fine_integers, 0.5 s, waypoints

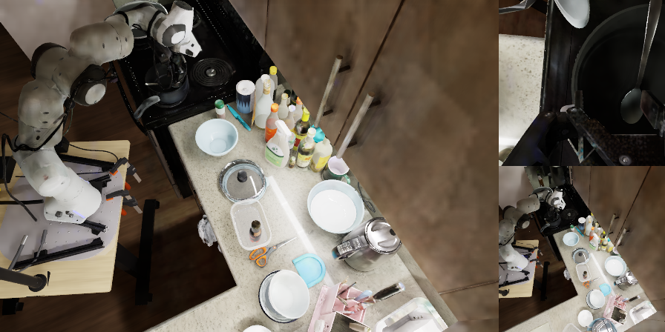R 384 476 105, -30 -15 -94, -45 89 0, 64. Camera 620 -546 1185, 5 46 -88, 100 -9 2
38409,47585,10489,6435,-27284,1177,6419

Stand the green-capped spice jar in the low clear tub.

56407,37850,10878,5751,-31596,-219,6379
